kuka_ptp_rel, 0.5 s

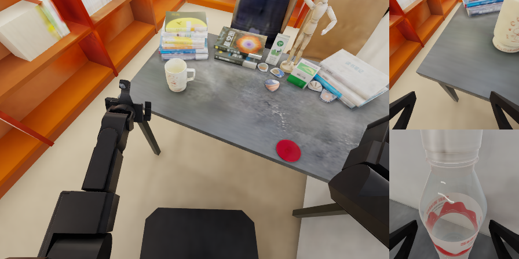R joints -29 19 -40 -49 -3 -47 4, 464 -712 119, -1 -96 -26, -100 1 0, 97. L joints 6 -8 0 86 1 -1 -35, 606 264 73, 84 6 -54, -1 -99 -13, 99. Torso joints 40. Base. Camera 215 27 584, 49 1 -87, 3 -100 0

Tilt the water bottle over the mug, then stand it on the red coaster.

R: PTP_REL {A1 0.00, A2 0.02, A3 0.00, A4 0.00, A5 -0.05, A6 0.04, A7 0.00}
R: GRIP(42.5)
